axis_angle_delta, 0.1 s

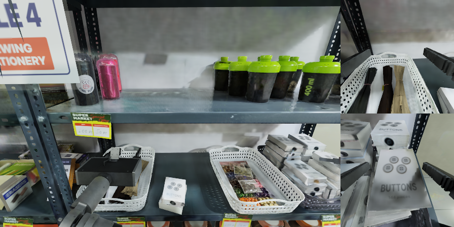R 625 -657 144, 87 0 -49, 0 -100 1, 92. L 611 169 198, 99 -4 -14, -4 -100 0, 92. Base. Camera 129 0 516, 94 0 -33, 0 -100 -1

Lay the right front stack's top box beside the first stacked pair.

right position: 0.0 0.0 -0.3
left position: 0.0 0.0 0.0
